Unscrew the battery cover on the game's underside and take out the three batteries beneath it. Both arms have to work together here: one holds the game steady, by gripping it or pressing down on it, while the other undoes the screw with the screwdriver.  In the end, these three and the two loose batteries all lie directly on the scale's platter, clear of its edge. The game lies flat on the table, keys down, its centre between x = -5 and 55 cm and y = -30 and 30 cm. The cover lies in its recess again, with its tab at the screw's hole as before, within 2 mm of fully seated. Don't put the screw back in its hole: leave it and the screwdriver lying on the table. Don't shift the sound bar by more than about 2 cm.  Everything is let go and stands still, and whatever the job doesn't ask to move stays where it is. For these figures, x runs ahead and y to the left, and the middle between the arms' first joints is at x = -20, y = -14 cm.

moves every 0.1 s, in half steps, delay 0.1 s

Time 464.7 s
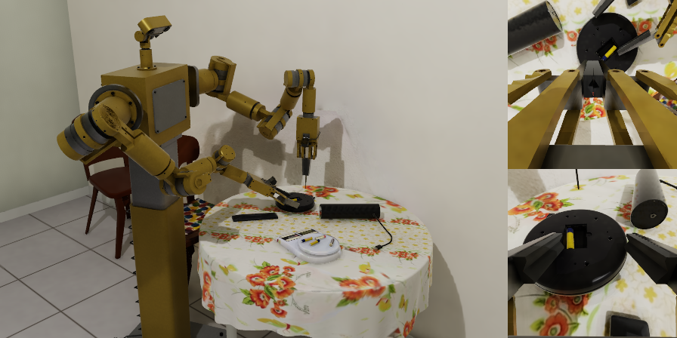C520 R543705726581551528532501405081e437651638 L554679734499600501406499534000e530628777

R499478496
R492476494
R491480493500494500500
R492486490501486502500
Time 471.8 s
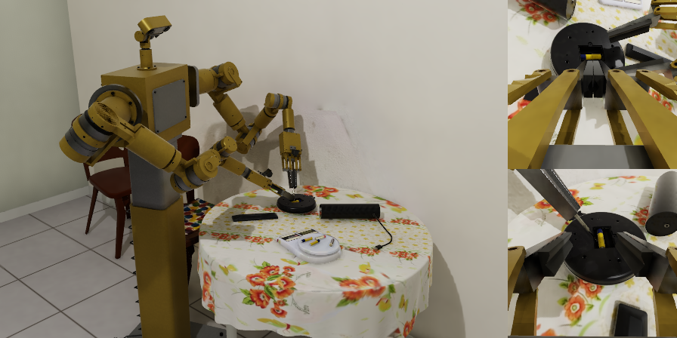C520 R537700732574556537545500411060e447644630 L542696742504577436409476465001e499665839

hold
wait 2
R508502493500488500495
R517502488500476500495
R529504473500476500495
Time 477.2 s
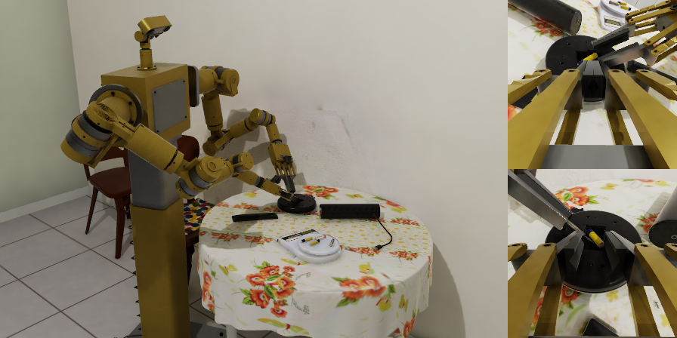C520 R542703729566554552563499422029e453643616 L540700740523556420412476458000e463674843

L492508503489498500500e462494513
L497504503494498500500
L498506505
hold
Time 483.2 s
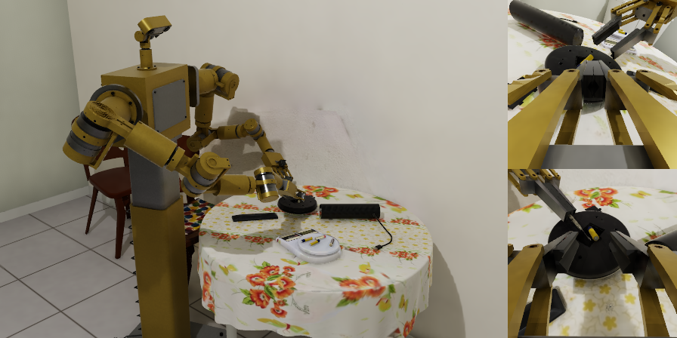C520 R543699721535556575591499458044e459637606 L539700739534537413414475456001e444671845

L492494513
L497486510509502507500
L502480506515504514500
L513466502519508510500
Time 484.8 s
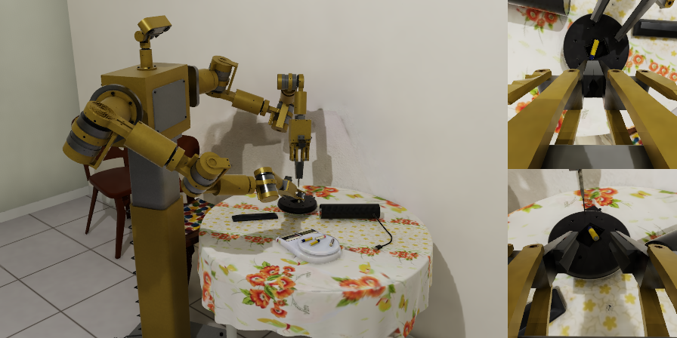C520 R543699721535556575591499458044e459637606 L548684740499598480401496485000e538627815

L516472473535526496500
L509484484520512497500
L500490489
hold
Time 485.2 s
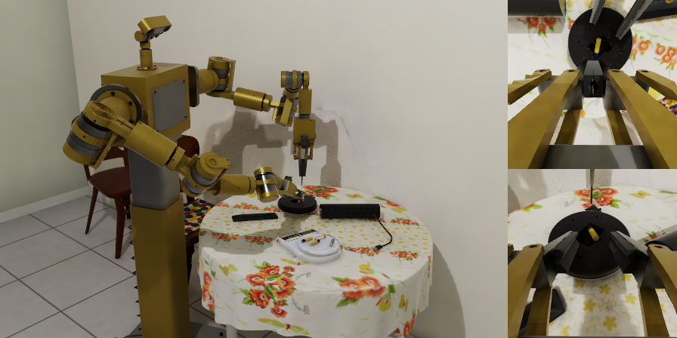C520 R543699721535556575591499458044e459637606 L550680736499600500400499499000e540615794

hold
hold
R501500504496492489495
R505500509489482476495
R504502511489480474492
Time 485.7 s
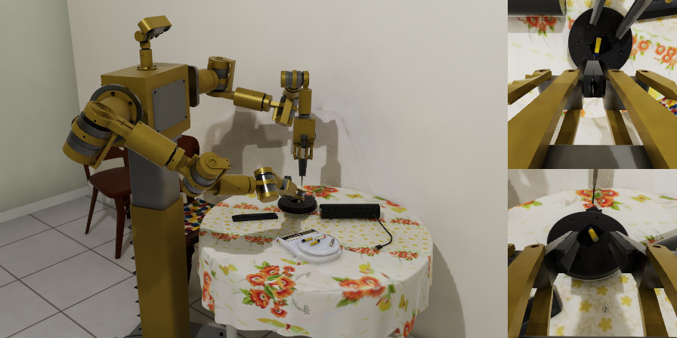C520 R543699721535556575593492463041e459637607 L550680736499600501400499498000e540615794

R504502511489482474492
R503502509489482474492
R501502510489482476492
R502500506493490487493
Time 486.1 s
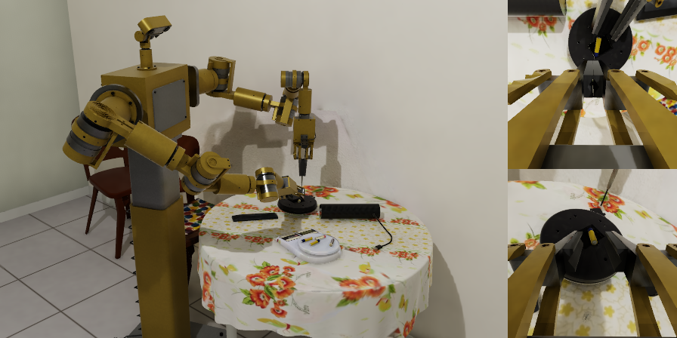C520 R544699723535555576593470479030e459636610 L550680736499600501400500498000e540615794

R499500503499498498495
R501498502
hold
hold
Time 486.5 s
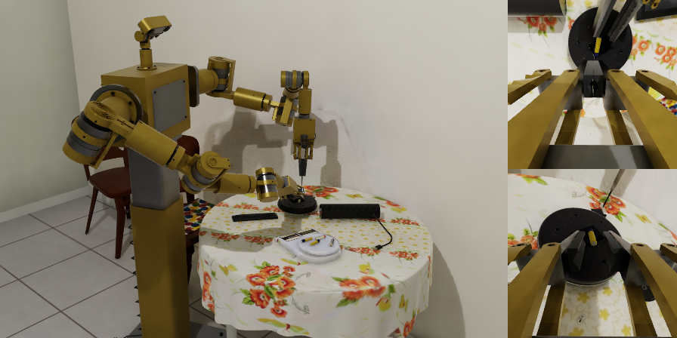C520 R544700724535556576593467482025e458636611 L550680736500600501400500498000e540615794

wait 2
R501504504
R503506508
R503506509
R503508509
R503508509
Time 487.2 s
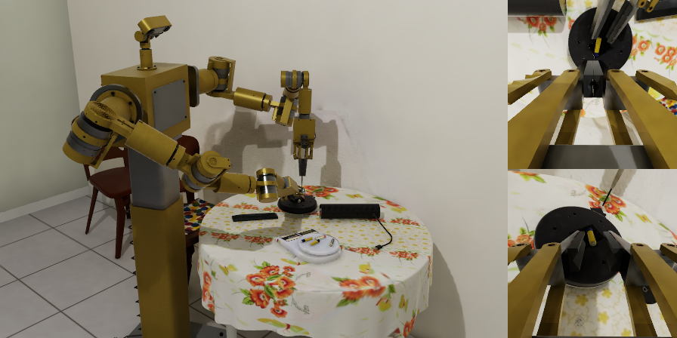C520 R545701725535556575592466482025e458636614 L550680736500600501400500498000e540615794

R501508510
R501506510
R503506509
R503504508
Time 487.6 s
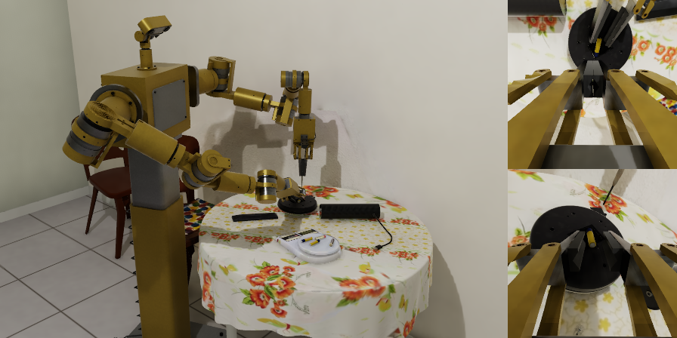C520 R546702727535555575592466482025e458635617 L550680736500600501400500498000e540615794

R499502504
hold
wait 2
R500502500500500500495
R498502501500500500495
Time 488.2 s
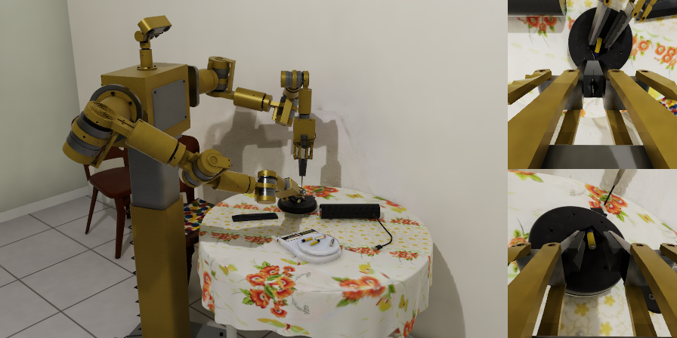C520 R546703727535555576592467482024e458635619 L550680736500600501400500498000e540615794

R498502501500500500492
R497502499498500501492
R500500500500500500492
R500500500500500500493
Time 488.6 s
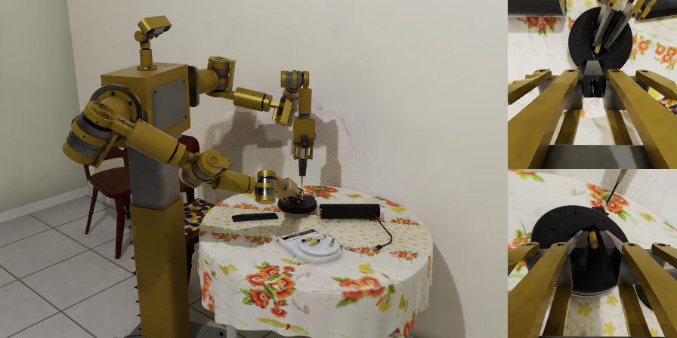C520 R545703728535556575593467482014e458635619 L550680736500600501400500498000e540615794

R498502501500500500495
R500500500499500498495
R500500500500500500495
R500500500500500500495
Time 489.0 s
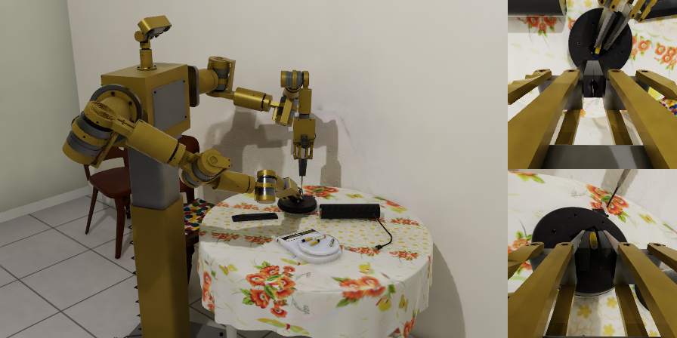C520 R545703728535555576593467482010e458635619 L550680736500600501400500498000e540615794

R502500499500500500506
hold
hold
hold
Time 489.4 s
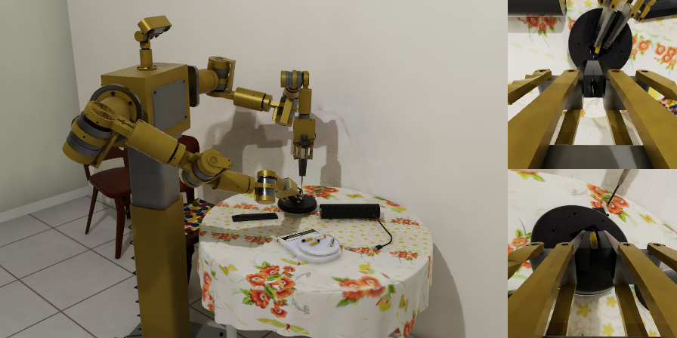C520 R545703728535556576593467482010e458635619 L550680736500600501400500498000e540615794

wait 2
R499490498
R498482494
R498478488
R500476481
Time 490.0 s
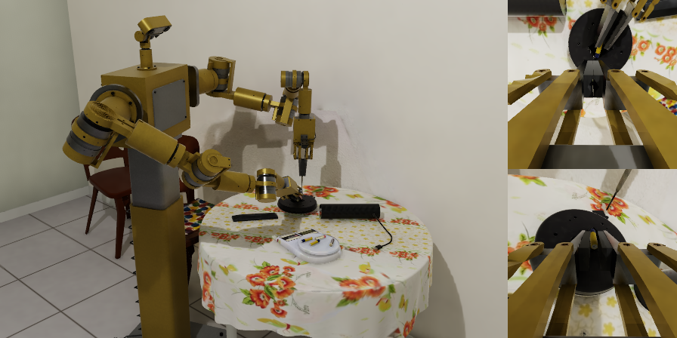C520 R545701728534555576593468481010e458635616 L550680736500600501400500498000e540615794

R498466452500502500500
R496458423503504501500
R509476387505512502500
R520494370510520505500
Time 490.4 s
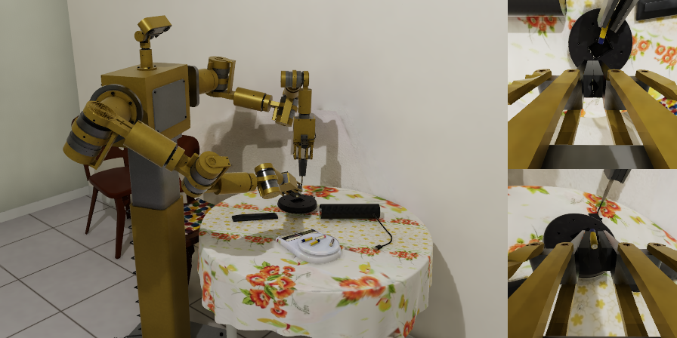C520 R544693717536554576593469478010e459636600 L550680736500600501400500498000e540615794

R521502363510522505500
R517508362512522509500
R517506362512522509500e447536411
R518508364512522509500e442536421
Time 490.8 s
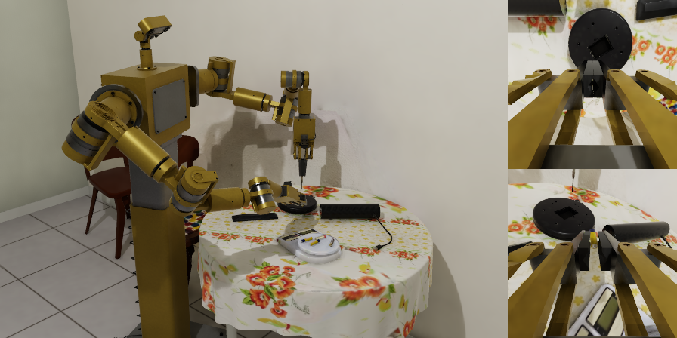C520 R547692691544549575590476462010e453640578 L550680736500600501400500498000e540615794

R517508369513522508500
R516506365513524508500
R514506366512524509500
R515508368512522509500
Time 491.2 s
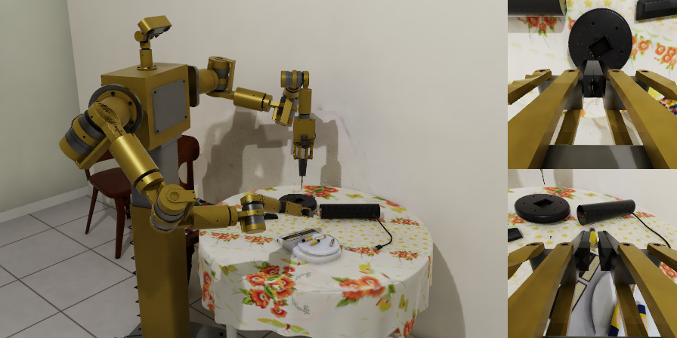C520 R551691665554545572583486447010e441646563 L550680736500600501400500498000e540615794

R516506367513522508500
R515506368513522508500
R511512392509518507500
R508518414506514506500
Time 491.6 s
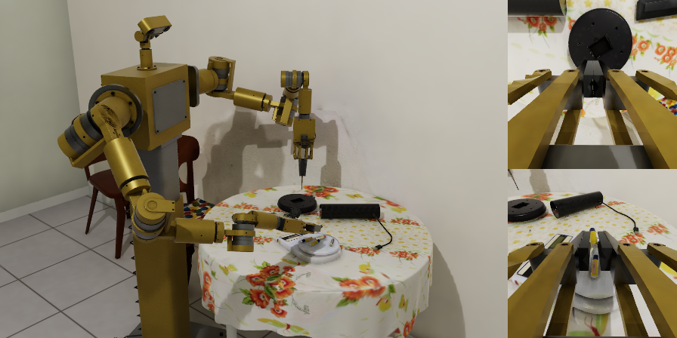C520 R554691639562541567574496433010e432647554 L550680736500600501400500498000e540615794

R504530452503508503500e479526507
R501542485e487534524
R499528503
R499508504
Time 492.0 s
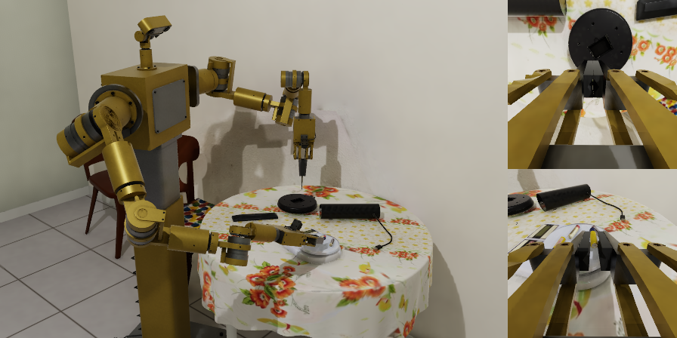C520 R555697630564541565571498430010e428651554 L550680736500600501400500498000e540615794

R498502501
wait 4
R504508505
R508516512
R507516513
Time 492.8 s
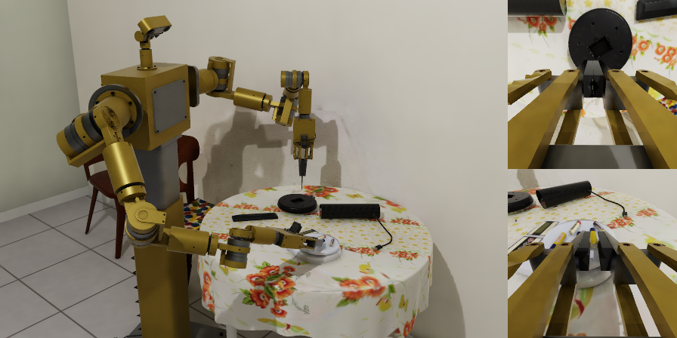C520 R555699631564541565571499430010e428652555 L550680736500600501400500498000e540615794

R503514509
R501512504
R501512502
R500508500
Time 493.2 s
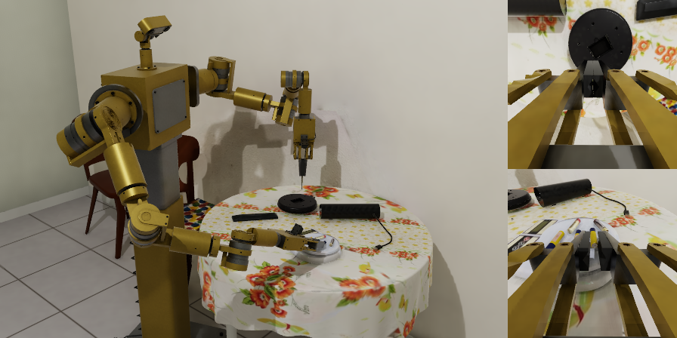C520 R556702632565541565571499430010e429653558 L550680736500600501400500498000e540615794

R498502501
hold
hold
hold
R500502500500500500514
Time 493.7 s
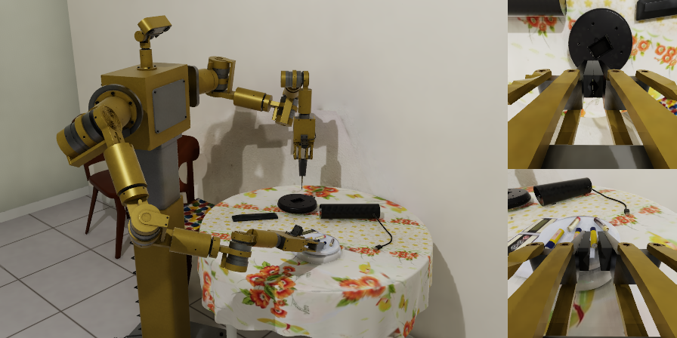C520 R556702632564541565571499430010e429654558 L550680736500600501400500498000e540615794

R500500500500500500507
hold
hold
hold
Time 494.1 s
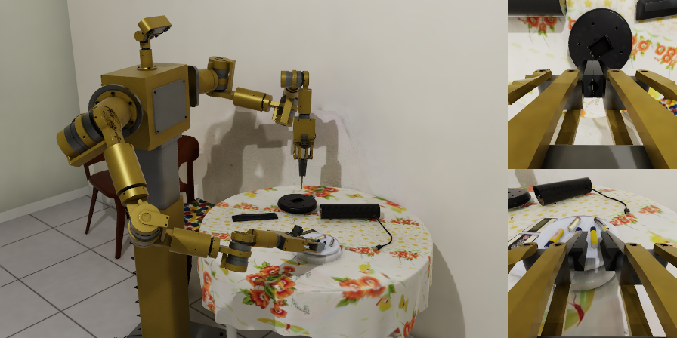C520 R556702632564541565571499430018e429653558 L550680736500600501400500498000e540615794

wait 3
R495474498
R491448493
R487450507
R485460529496502499500
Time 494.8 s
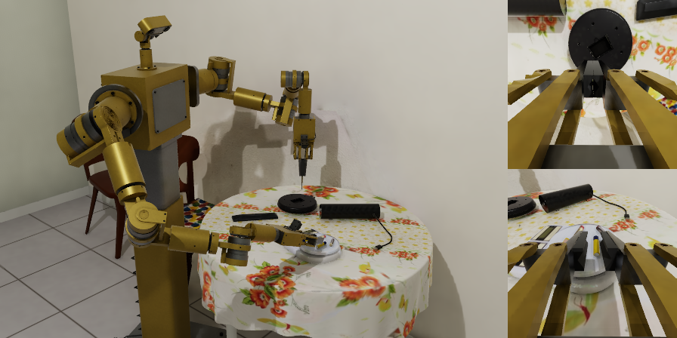C520 R555696633564540565571501429018e429651555 L550680736500600501400500498000e540615794

R477478572496502501508
R473490603494502502508
R471496621495502504512
R473490626494500500509e546488535
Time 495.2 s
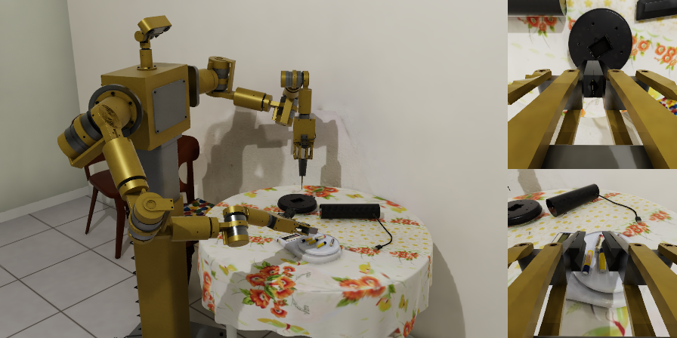C520 R550694647565545561567502426024e431647553 L550680736500600501400500498000e540615794

R471488629494498500512e538516561
R472490631496500501509
R472490631496502501512 L503516478500510500500
R467492635497502503509 L505532454500520500500
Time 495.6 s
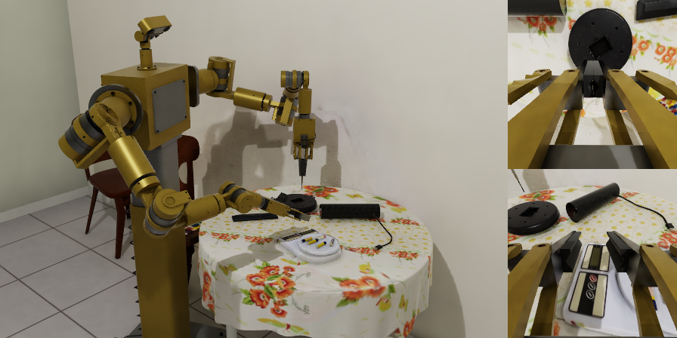C520 R545694672566549557566499425037e439649565 L550681735500600500400500500000e540615793

R466490637499502503512 L502536451500520500500
R466492637499502503509 L500532453500518500500
R463494636498502505512 L498518475500510500500
R464492638498502505509 L497506492
